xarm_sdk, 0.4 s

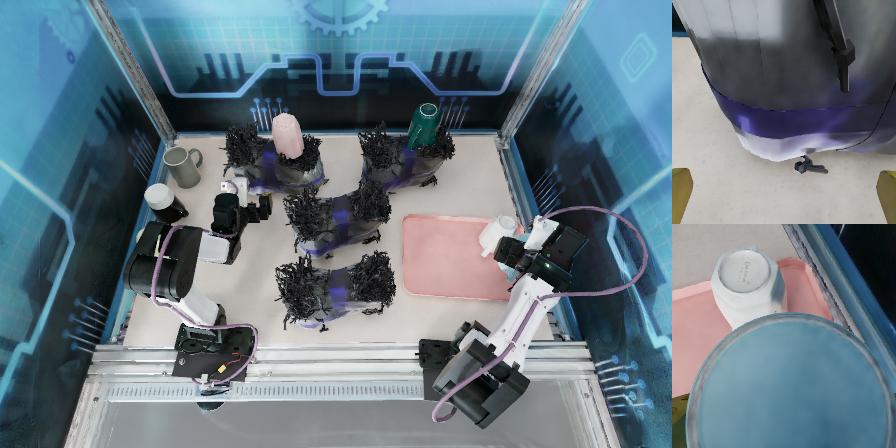R 222 -434 155, 61 -22 -76, -32 -95 1, 74. L 390 282 85, 92 -1 -39, 2 -100 6, 93. Camera -197 -9 963, 50 3 -86, 7 -100 0
right.set_servo_cartesian([221.5, -433.7, 155.4, 179.0, -40.8, -18.3])
right.set_gripper_position(674)
left.set_servo_cartesian([390.5, 282.0, 84.6, 171.4, -66.7, 8.8])
left.set_gripper_position(850)

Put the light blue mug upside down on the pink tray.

right.set_servo_cartesian([219.6, -451.3, 114.0, 180.1, -45.0, -18.9])
right.set_gripper_position(582)
left.set_servo_cartesian([390.6, 281.9, 84.8, 171.3, -66.7, 8.9])
